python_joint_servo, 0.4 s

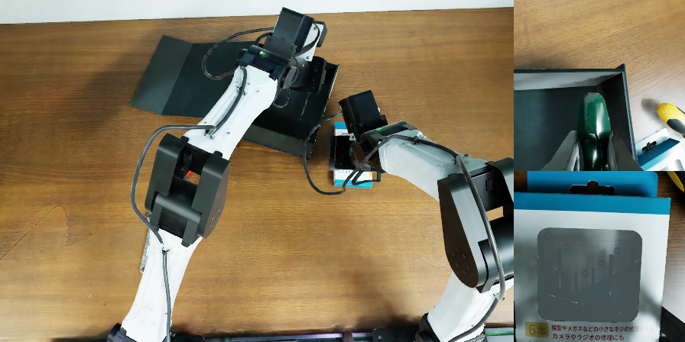R joints 17 109 61 -25 8 22, 380 -159 18, 32 -3 -95, -11 -99 0, 77. L joints -28 139 122 -35 14 -13, 526 -76 107, 40 -49 -77, -42 -85 32, 18. Camera 6 54 924, 36 -1 -93, -4 -100 0
right.servo_j([0.295, 1.908, 1.066, -0.432, 0.132, 0.386])
right.gripper.move(0.077)
left.servo_j([-0.497, 2.429, 2.128, -0.615, 0.242, -0.220])
left.gripper.move(0.018)

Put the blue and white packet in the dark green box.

right.servo_j([0.298, 1.900, 1.067, -0.441, 0.133, 0.389])
right.gripper.move(0.035)
left.servo_j([-0.496, 2.539, 2.041, -0.509, 0.254, -0.217])
left.gripper.move(0.000)
